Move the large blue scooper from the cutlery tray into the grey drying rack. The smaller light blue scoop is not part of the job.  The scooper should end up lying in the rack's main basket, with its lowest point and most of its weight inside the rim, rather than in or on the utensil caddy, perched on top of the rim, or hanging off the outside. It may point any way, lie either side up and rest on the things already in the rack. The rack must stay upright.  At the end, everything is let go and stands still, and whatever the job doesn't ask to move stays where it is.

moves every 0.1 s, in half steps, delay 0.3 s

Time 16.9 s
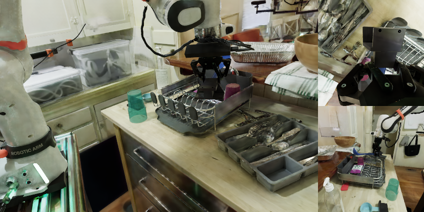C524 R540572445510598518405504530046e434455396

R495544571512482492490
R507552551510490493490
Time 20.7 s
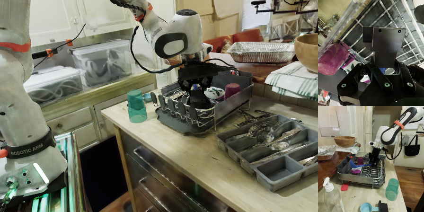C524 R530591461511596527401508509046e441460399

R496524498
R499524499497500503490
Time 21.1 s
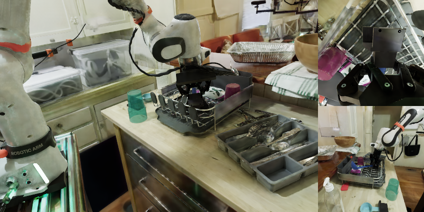C524 R528593459510596527401507509046e442460399

R506528500494500505490
R507530502493500507490
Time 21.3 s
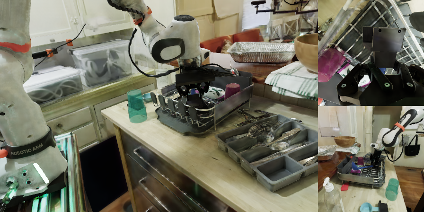C524 R527594459509596527401507509046e442460399

R508526503493500507490
R512520507493502504490
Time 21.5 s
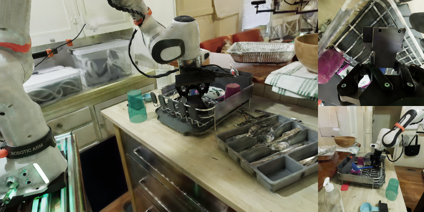C524 R527595459509596527401506509046e442460399

R514516509494502503490
R514514509
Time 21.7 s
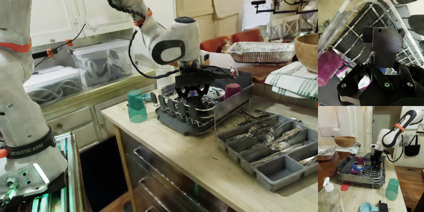C524 R526596458507596526400505509046e442460399

R514514509
R515514508
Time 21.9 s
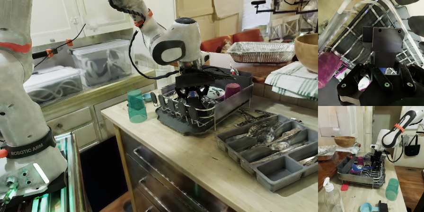C524 R526597458507597525400505509046e443461399

R512512507
R510510507
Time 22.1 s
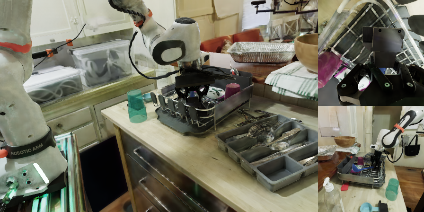C524 R526597458507597525400505509046e443461400

R506506503
hold
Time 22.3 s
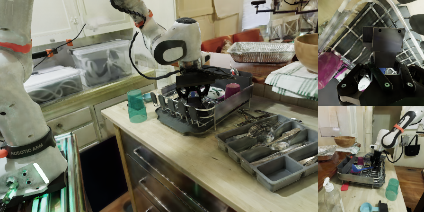C524 R527597459506597524401504509046e444462400

hold
hold
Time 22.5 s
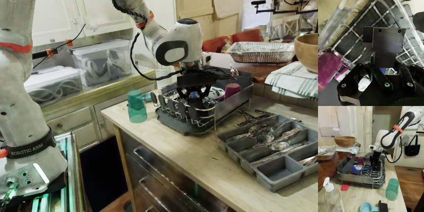C524 R528598459506597523401504509046e444462401

hold
hold
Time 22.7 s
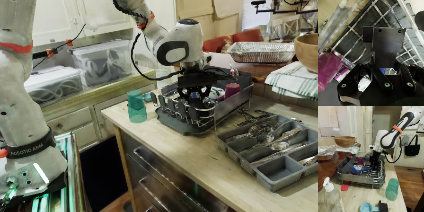C524 R528598459506597523401504510046e445463401

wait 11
R497498500500500500524
R497498500500500500524
R497498500500500500524
